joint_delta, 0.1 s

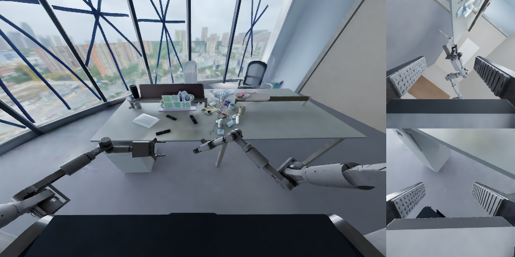R joints -66 93 73 -91 29 68 2, 552 -44 134, 37 46 -81, 61 -78 -16, 81. L joints 64 75 -70 -66 -122 56 -31, 500 182 215, 18 -96 -20, 61 -5 79, 81. Torso joints 200. Base. Camera 58 -2 811, 73 0 -68, 0 -100 0

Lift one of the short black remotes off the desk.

R559501401560511486512500 B500500500
